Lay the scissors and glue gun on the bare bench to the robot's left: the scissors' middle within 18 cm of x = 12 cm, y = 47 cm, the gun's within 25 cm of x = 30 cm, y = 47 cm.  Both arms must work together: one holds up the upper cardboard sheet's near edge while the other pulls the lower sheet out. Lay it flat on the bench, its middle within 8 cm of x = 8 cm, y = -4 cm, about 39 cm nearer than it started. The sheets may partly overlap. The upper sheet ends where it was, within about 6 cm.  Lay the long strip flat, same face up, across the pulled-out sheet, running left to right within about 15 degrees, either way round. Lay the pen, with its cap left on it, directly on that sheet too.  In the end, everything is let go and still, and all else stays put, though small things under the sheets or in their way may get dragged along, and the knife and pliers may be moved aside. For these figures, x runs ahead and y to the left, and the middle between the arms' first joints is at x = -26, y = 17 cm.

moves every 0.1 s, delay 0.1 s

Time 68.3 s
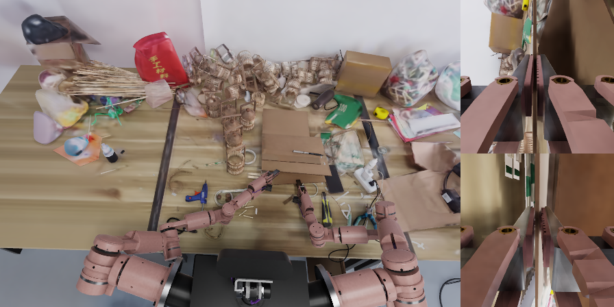C557 R582803406493523597498403523004e643752328 L554786414569525568498595468003e436760331

R504492447514500501500e499530462
R497496443509501501500 Le499497505
R492500441505502501500 Le499497505
R483503440502503500500
R478506439500505500498
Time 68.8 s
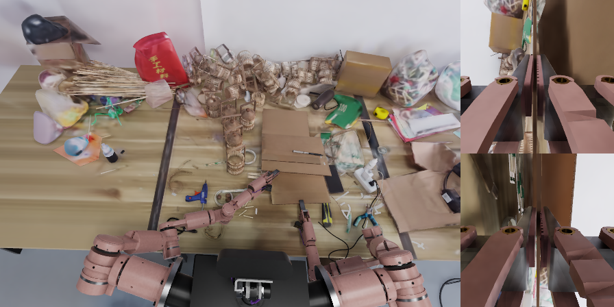C557 R578801376496506600499400506003e636767308 L553786414569524568498595468003e436759332

R477506438500505501498
R477505438499505500498
R477505438499505500498 L500507494500501503498
R477505439500505501498 L499515488500502505498
R479506443499505500498 L498523481498502508498
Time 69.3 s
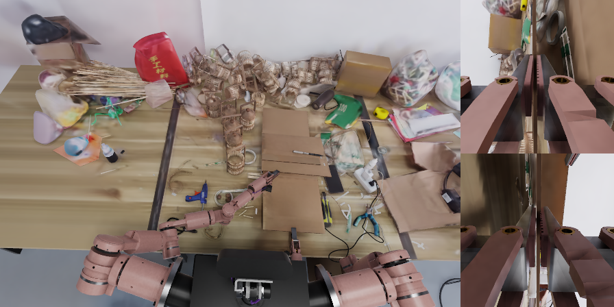C557 R566803343507506600500400506003e616775284 L553788412569526567494595469003e435760332

R482506446499504500498 L498528477498503510498
R489508457495502501498 L499529477498503509497
R495511467490501500498 L497530479498502510497e503507487
R500514471489501501498 L498526480498502510496e506507485
R502515474489500501498 L498525482497501509496
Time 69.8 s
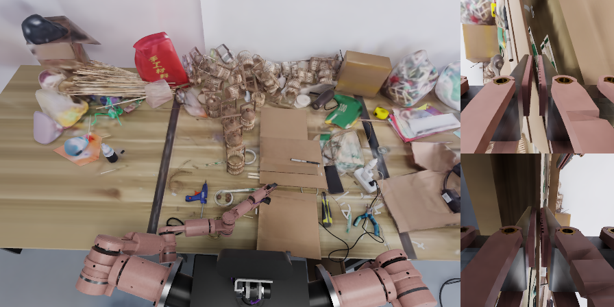C557 R560809321511518598501402518004e604773267 L551803401566541563474591468006e435762329

R502512485492500501497 L499516488494501509495
R501510495494500501496 L500507492491501510495
R500506499497500500514 L501500497495500505515e511497496
R500503500500500500512 L502498499500500500515e506505487
R500501500500500500509 L499503498499499499512
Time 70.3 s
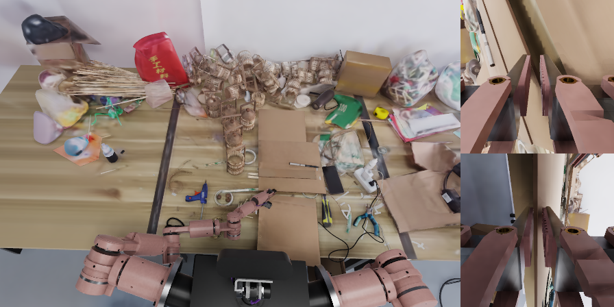C557 R560813317510527596503404527016e605772264 L551808397560554559462584461019e439761327

hold
hold
hold
hold
hold
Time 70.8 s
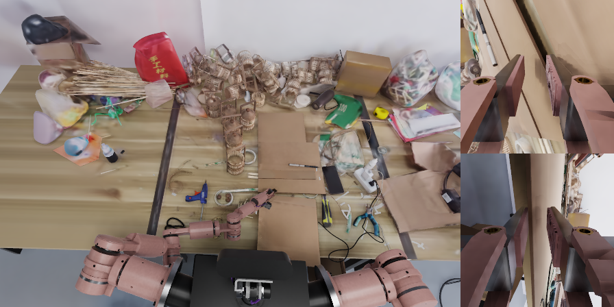C557 R560813317510527596503404527016e605772263 L551808397560554559463584460020e438763326

R499500492 L495499494
R499500483 L489497488
R498497480500499500500 L487490486
R498494480 L486484486
R499481488501493500500 L484470485e491511485
R498468496502488500500 L481459485e494510484
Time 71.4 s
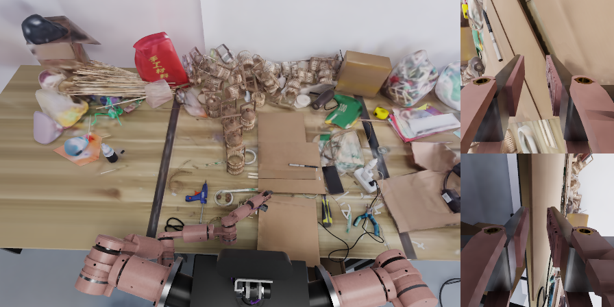C557 R559809308506527596501404527016e606771261 L543799390560554559461584462020e429767324

R501473510500491500500 L467468488499506499535
R503480522498494499500 L453477492500512500535
R505487540495497498500 L441486495500512500523e435506510
R506494555491500497500 L437489497500513500505e427499508
R507495561491501497500 L437493497500513501500
